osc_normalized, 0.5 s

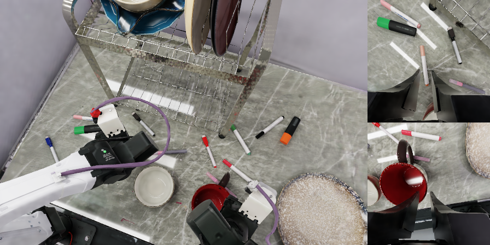R 186 -127 132, 54 -12 -83, -20 -98 2, 28. L 273 224 74, 50 48 -72, 68 -73 -2, 27. Camera 169 -9 760, 32 11 -94, 33 -94 0

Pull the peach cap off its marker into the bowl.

[-0.001, -0.003, 0.006, -0.001, -0.003, -0.007, 0.36, 0.056, 0.094, -0.018, -0.027, 0.036, 0.115, 0.39]
